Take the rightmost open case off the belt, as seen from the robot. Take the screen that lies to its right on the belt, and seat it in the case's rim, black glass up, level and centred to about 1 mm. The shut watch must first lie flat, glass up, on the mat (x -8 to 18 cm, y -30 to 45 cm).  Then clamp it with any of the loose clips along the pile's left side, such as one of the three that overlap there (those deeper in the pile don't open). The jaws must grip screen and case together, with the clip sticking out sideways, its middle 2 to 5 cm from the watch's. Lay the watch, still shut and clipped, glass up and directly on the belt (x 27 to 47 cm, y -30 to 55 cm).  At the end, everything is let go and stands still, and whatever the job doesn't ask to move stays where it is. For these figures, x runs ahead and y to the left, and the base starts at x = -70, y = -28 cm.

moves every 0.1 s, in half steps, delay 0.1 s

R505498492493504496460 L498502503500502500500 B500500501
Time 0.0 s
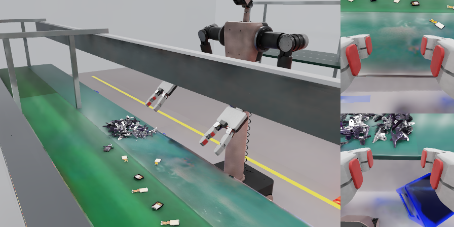C520 R464689802438568461446499584104e576623878 L556684617436566460447501585104e675621687 E500547

R513502487488506492460 L498506506500504500500
R518502483484508492489e494498525 L498508511499506502496
R521500482482510488500e493496529 L497508512499508502495
R521502482483506489507 L497510512500510500500
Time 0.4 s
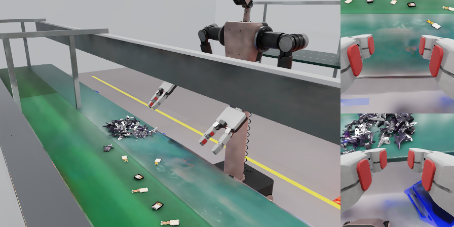C520 R467688798440567456452514587057e577623879 L554684620433564463451500587101e676621686 E500547

R519500481483508489500 L497510512500510500500
R521502483483510486500 L497508512499508502500
R519500479482508488500 L496508514501508503500
R519502481483508486500 L496510514502508501500
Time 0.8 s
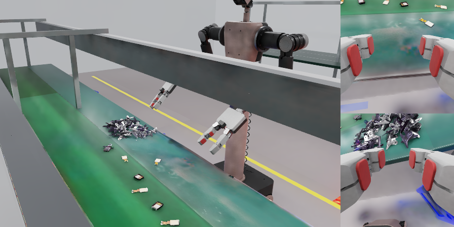C520 R469686794442565450460531586056e578623880 L552685624430563468458499591101e679621683 E500547

R521502483483508486500 L495510511500510500500
R519502481483508486500 L495508511499510502500
R522504481484508485500 L497508512499508502494
R520500480484508485500 L494510513499508502494
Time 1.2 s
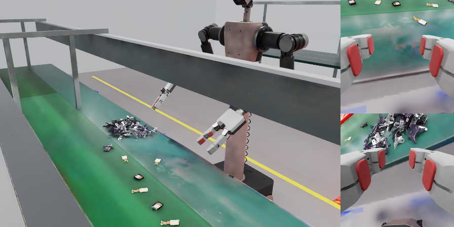C520 R473685789446563445470547583056e580622879 L550687627426562473465499593094e681620680 E500547

R520500480484508485500 L495510511499508502500
R520502480484508485500 L497508512499510502500
R520502480484508485500 L494508513499510502500
R522502481485506483500 L495510511500508500500
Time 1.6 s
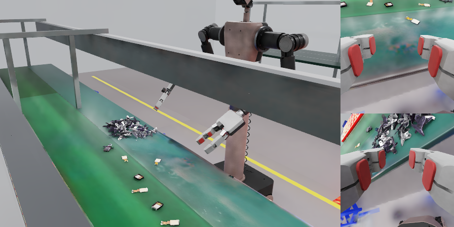C520 R476684785449561440482561577056e581623878 L548689631423560478472499596094e682619677 E500547

R522502481485506483500e496500507 L495508511500508500500
R520500480485508483500 L495506511499508502500
R520502480485506483500 L495508511499508502500
R519502481485506483500 L495510511499510502494
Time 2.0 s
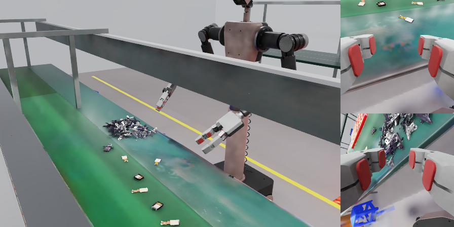C520 R480682780453559434495573568056e581622878 L546690635421559484478498598094e683617674 E500547

R522502481486508481500 L494508513499510502494
R520502480486506481500 L493508510499508502500
R521502478486506481500 L493508510499508502500
R522500481487506480500 L495508511499510502500
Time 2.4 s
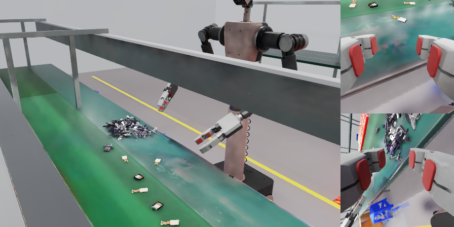C520 R483681775456556430509580559056e581623878 L544692639419558489486498599088e683616670 E500547

R522502481487504480500 L493506510499510502500
R519502481488504482500 L493508510499508502500
R519502481487506480500 L493508510499508502500
R522502481487506480500 L493508510499508502500
